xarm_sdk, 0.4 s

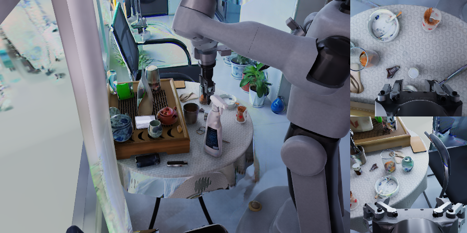R 360 -320 166, 62 32 -72, 46 -89 0, 96. L 446 -8 113, 0 -9 -100, -79 61 -5, 46. Camera -102 963 867, 47 -64 -61, -81 -59 -1
right.set_servo_cartesian([359.6, -320.0, 166.4, -179.7, -44.1, 26.8])
right.set_gripper_position(807)
left.set_servo_cartesian([445.8, -8.4, 112.8, -176.9, -4.2, -128.1])
left.set_gripper_position(383)

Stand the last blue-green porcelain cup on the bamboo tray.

right.set_servo_cartesian([403.3, -313.5, 157.2, -180.2, -37.0, 32.6])
right.set_gripper_position(762)
left.set_servo_cartesian([444.3, -3.5, 162.5, -177.1, -4.3, -128.1])
left.set_gripper_position(397)
